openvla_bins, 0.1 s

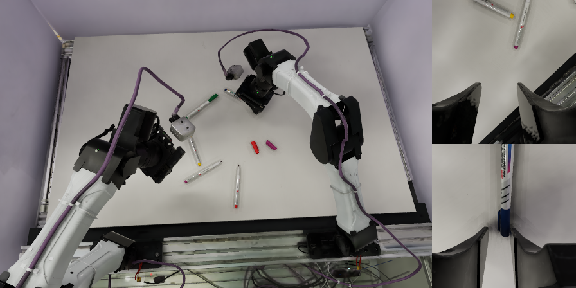R 138 -125 975, -21 26 94, 51 -79 33, 26. L -135 47 742, 36 0 93, 69 68 -26, 48. Camera 884, 1 -36 -93

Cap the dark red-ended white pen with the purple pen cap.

128 126 119 128 129 128 81 143 131 144 127 131 137 144
